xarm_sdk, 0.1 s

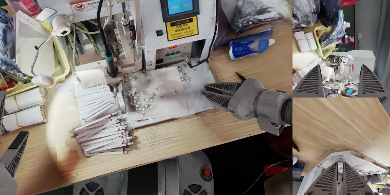R 583 -180 14, 44 57 -69, -79 61 0, 15. L 439 246 241, 94 -1 -34, 34 1 94, 119. Camera 285 -12 798, 33 0 -94, 1 -100 0
right.set_servo_cartesian([583.3, -179.8, 13.7, -180.0, 46.3, -127.8])
right.set_gripper_position(105)
left.set_servo_cartesian([439.4, 245.9, 241.3, 110.2, 0.7, 89.7])
left.set_gripper_position(842)

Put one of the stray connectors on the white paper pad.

right.set_servo_cartesian([583.3, -180.9, 13.2, -180.0, 46.3, -127.7])
right.set_gripper_position(71)
